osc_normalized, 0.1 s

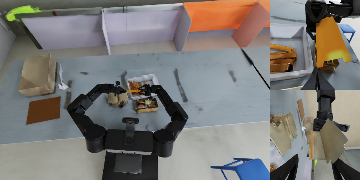R 487 -46 211, -14 99 -2, 9 4 100, 54. L 468 83 213, 7 -94 -33, -97 -13 18, 0. Camera -170 -38 1333, 51 3 -86, 6 -100 1

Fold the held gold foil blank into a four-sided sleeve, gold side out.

[-0.011, 0.005, 0.033, 0.002, -0.069, 0.000, 0.14, 0.000, 0.000, 0.000, 0.000, 0.000, 0.000, 1.00]
